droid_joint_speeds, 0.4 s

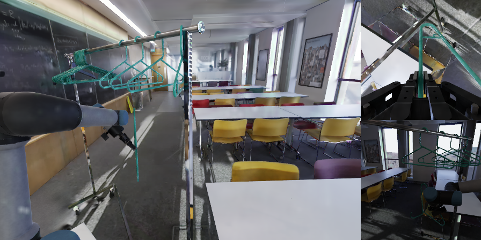R joints -135 -79 96 -101 -132 -122, 402 353 310, 42 -54 -73, 29 84 -45, 9. Camera 37 -504 723, 61 74 -28, 77 -64 -3

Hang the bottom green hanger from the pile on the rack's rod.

[-0.01, -0.01, 0.00, 0.01, 0.01, 0.00, 0.99]
